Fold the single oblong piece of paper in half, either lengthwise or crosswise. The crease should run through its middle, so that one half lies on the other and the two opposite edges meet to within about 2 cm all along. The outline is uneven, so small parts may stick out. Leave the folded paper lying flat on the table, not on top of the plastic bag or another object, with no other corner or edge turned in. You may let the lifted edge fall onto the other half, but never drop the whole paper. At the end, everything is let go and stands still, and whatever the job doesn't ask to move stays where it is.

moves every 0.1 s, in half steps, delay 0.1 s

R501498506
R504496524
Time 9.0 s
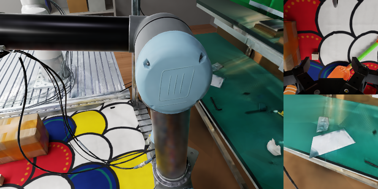C539 R388624322500600499526499403088

R505490554500504500500
R513484590500506500500
R524476628500508500500
R537470663500512500500
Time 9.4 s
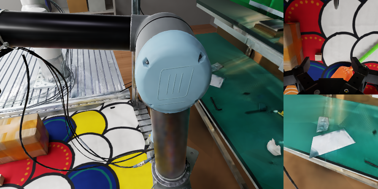C539 R389623330500600499524499403088

R553466693500514500500
R573462717502516501500
R595460737502518501500
R582468685502514501500
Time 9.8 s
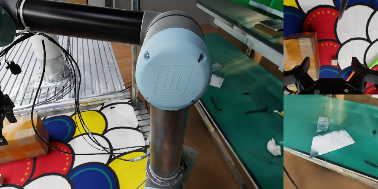C539 R395619353500600499519499402088

R603468692502516501500
R626468695500518500500
R658466711500520500500
R633472666500516500500
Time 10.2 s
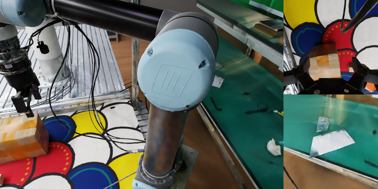C539 R408615378499600499512499401088

R657472665500518500500
R680474656500520500500
R713476657501524498500
R676482618501518498500
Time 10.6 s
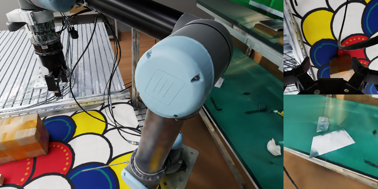C539 R428611399499600499504499400088

R692484605501520498500
R706488587501522498500
R729490574500524500500
R744494555500526500500
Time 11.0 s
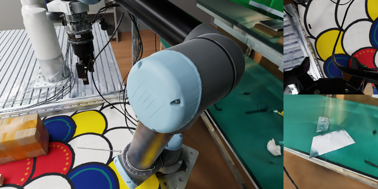C539 R452609412500600500495500400088

R745500531500528500500
R735506506500528500500
R720510482500528500500
R699516463500528500500
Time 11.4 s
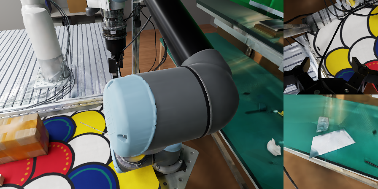C539 R481609416500600500483500401088

R678520447500526500500
R654524436500526500500
R632528431500524500500
R609530428500522500500
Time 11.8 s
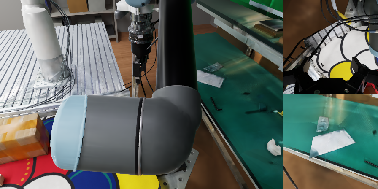C539 R503612410500600500472500404088

R589530429500520500500
R572530435500520500500
R556528441500518500500
R543526449500516500500
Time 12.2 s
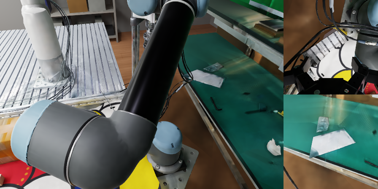C539 R513615402500600500464500407088

R533524457500512500500
R525520466500510500500
R516514475500506500500
R510510485
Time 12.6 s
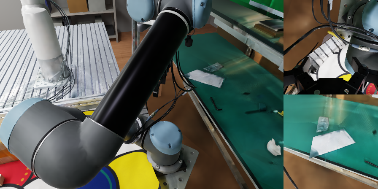C539 R517618397499600500459500409088

R504506491
R502504494
hold
hold
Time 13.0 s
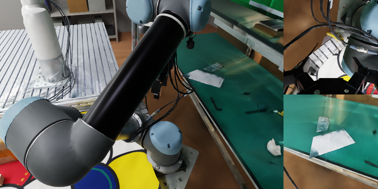C539 R518618396499600500459500409088

hold
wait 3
R506498509
R521494526500502500500
R546488557
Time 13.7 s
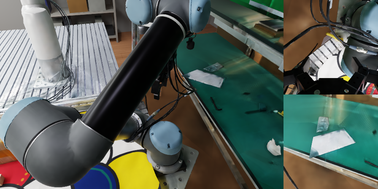C539 R518619396499600500459500409088

R577484594501504498500
R611484633501506498500
R643492668501508498500
R674506698500510500500
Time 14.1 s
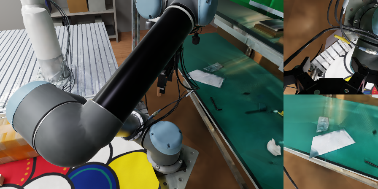C539 R528617408500600500457500410088

R642510660500508500500
R659530676500508500500
R677552690500510500500
R643548654500508500500
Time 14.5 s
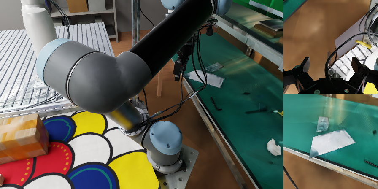C539 R547619429500600500454500411088

R664572672500508500500
R678600681500508500500
R644586645501506498500
R659612655501508498500
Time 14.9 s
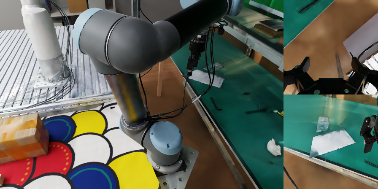C539 R567628450499600500451499413088

R664634655501508498500
R630610623500508500500
R634628624500508500500
R630638616500508500500
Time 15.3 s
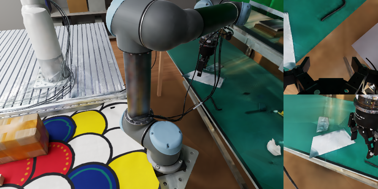C539 R584642466500600500448500414088

R624644610500506500500
R609636596
R584608572500504500500
R556574546
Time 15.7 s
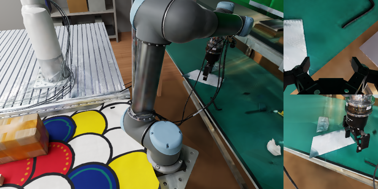C539 R598658479500600500446499416088

R532544528
R518522517
R509510508
R506504506
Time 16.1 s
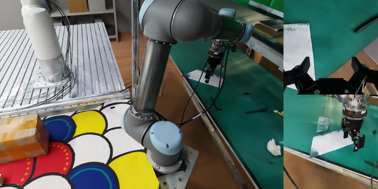C539 R602663482500600499446499416088

R505502503
R503502502
hold
hold
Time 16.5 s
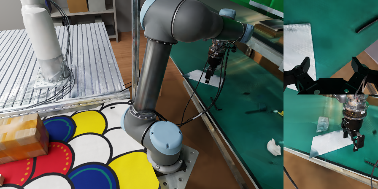C539 R602664482500600500446499416088

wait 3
R495502511500500500491
R490506522500500500491
R488508533500500500491
R484510540
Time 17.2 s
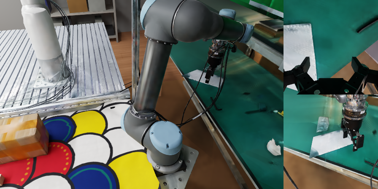C539 R602664484500600500445500416080

R486510536
R485512538500498500488
R485514538500498500488
R484516542500498500488
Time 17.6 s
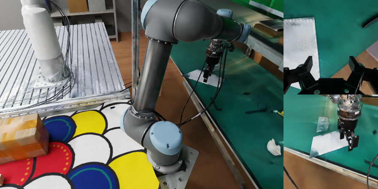C539 R601665488500600500445500416079

R483516544
R485514538
R487516534500498500484
R486518532500496500484
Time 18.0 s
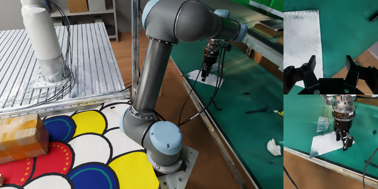C539 R599667493500600500446500416067

R487518530500496500484
R489518528
R490518527
R489518524
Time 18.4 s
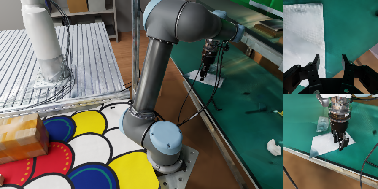C539 R598669496500600500447500415051

R490516522
R491516518
R493516514
R495516511
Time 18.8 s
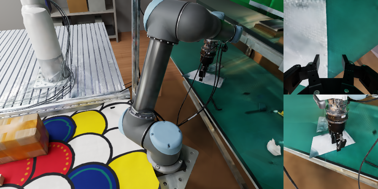C539 R597671498500600500447500415051

R496516509
R495514508
R496514507
R494512506
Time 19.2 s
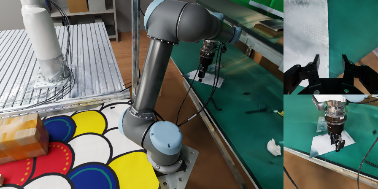C539 R597673499500600500447500415051

R494512506
R495512504
R495512504
R495510504
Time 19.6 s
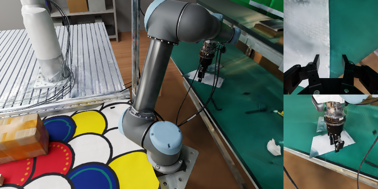C539 R597674500500600500447500415051

R494510501
R494510501
R496510499
R496510499
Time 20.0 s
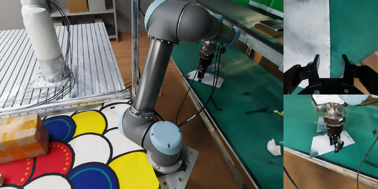C539 R597675500500600500447500415051

R496510499
R496510499
R496510499
R496510499
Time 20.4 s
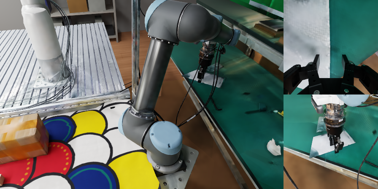C539 R597676500500600500447500415051

R496508499
R496508499
R496506499
R497506501500498500460
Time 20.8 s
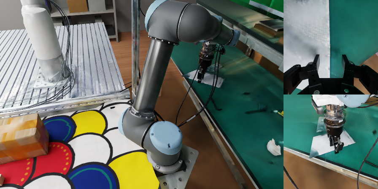C539 R597676500500600500447500415051

R497504501500498500460
R497504501500498500460
R496502499
R496502499500500500464
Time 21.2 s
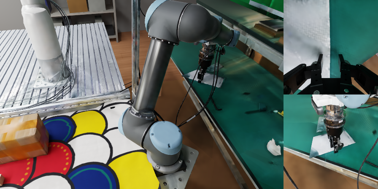C539 R596677500500600500448500415016

R497502501500500500478
R500500500500500500489
R500498500500500500489
R500498500500500500492
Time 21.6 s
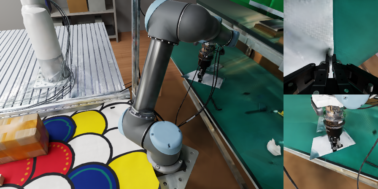C539 R596677500500600500448500415008

R500498500500500500492
R500498500500500500492
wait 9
R502490501
R502482501
R502470504
R506462506
R504460508
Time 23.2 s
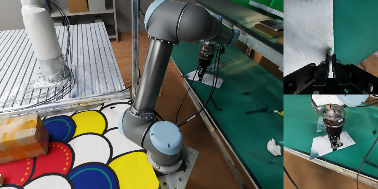C539 R596675501500600500448500415008

R507460512
R509460515
R512460518
R513462523
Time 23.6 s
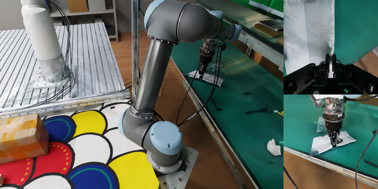C539 R597669502500600500448500415008

R515466524
R516470527
R518474531
R520478532
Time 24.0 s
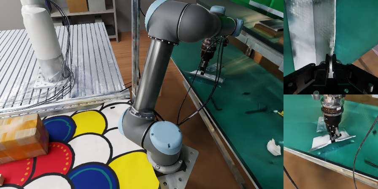C539 R600664506500600500448500415008

R520482535
R522486536
R522490539
R522494539
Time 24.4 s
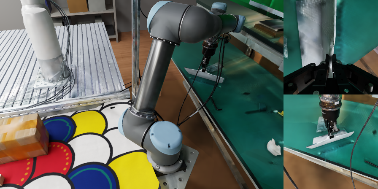C539 R602662510500600500448500415008

R521498538
R520502535
R520506532
R516508530
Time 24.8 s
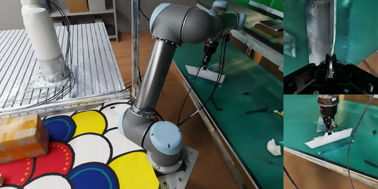C539 R605661514500600500448500415008

R512508522
R511510519
R510510518
R510512518
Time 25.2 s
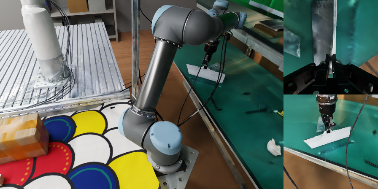C539 R607662517500600500448500415008

R511512517
R509512515
R507512514
R507510512
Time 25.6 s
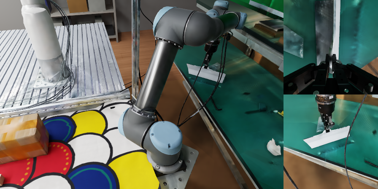C539 R608662519500600500448500415008

R505510511
R505510511
R503512509
R504512508
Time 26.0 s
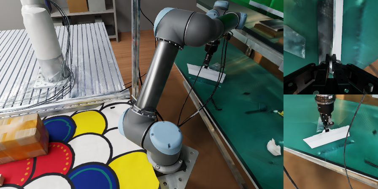C539 R609663520500600500448500415008

R503512507
R503510507
R503510507
R503510507
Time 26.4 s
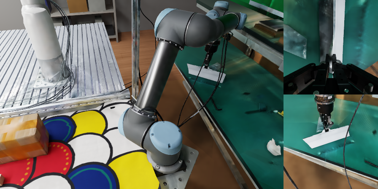C539 R609664521500600500448500415008

R503510507
R501510506
R502510504
R502510504
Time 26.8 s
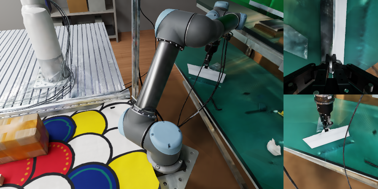C539 R610664522500600500448500415008

R502510504
R503510507
R502510504
R501508503
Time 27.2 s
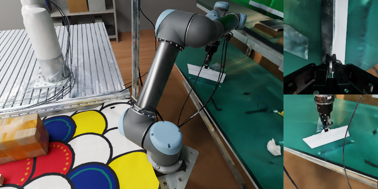C539 R610665523500600500448500415008

R499508502
R499506502
R500506500
R500506500
R498504499
hold
